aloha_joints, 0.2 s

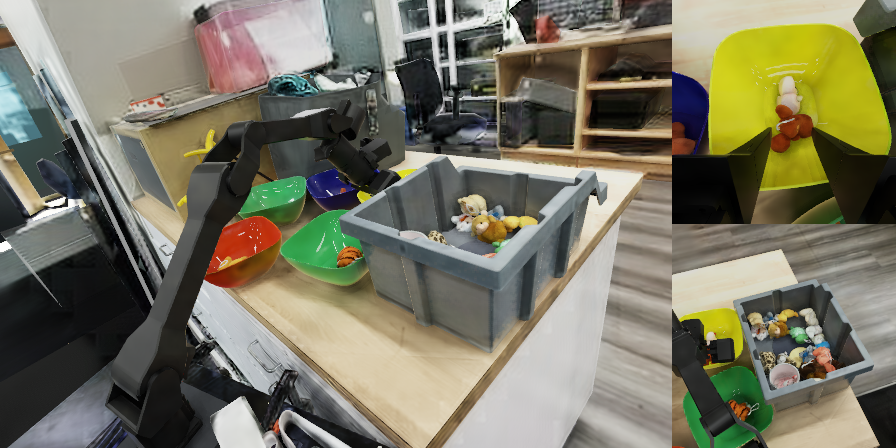R joints -4 141 128 -49 16 25, 583 -85 82, 43 -31 -85, -55 -83 2, 46. Camera -89 -425 433, 71 53 -46, 48 -85 -23
[-0.062, 2.467, 2.233, -0.847, 0.287, 0.442, 0.54]

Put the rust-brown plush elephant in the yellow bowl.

[-0.037, 2.361, 2.219, -0.921, 0.312, 0.457, 0.54]
